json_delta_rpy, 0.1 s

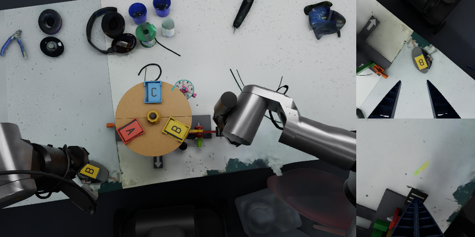R 318 -210 55, 0 2 -100, -90 -43 0, 0. L 248 208 185, -7 -6 -100, -66 75 0, 47. Camera 241 -57 859, 17 -2 -99, -11 -99 0

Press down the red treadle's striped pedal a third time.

{"right": {"position": {"x": -0.4, "y": 1.0, "z": 6.4}}, "left": {"position": {"x": 0.4, "y": -1.7, "z": 1.4}, "rotation": {"roll": 0.1, "pitch": 0.0, "yaw": -0.6}, "grip": 0.46}}
